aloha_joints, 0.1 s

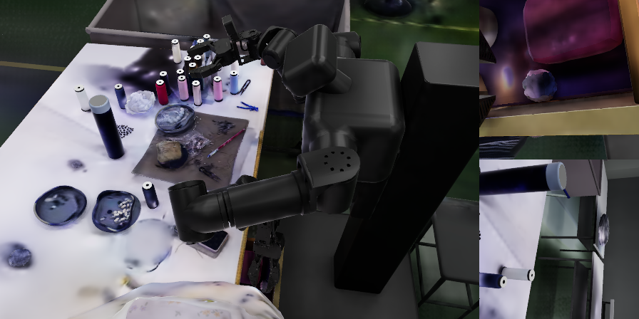R joints 5 -10 -34 -148 -7 66 43, 480 -339 485, 92 27 -29, 28 -96 0, 108. L joints -90 22 -141 -129 123 68 60, 124 262 175, 5 45 -89, -99 16 3, 32. Camera 114 755 1325, 10 -64 -76, -99 -16 0
[-1.568, 0.392, -2.460, -2.245, 2.144, 1.190, 1.047, 0.30, 0.089, -0.183, -0.588, -2.586, -0.128, 1.155, 0.757, 1.00]

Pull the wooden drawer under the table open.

[-1.558, 0.390, -2.470, -2.256, 2.154, 1.181, 1.059, 0.30, 0.089, -0.183, -0.588, -2.586, -0.128, 1.155, 0.757, 1.00]
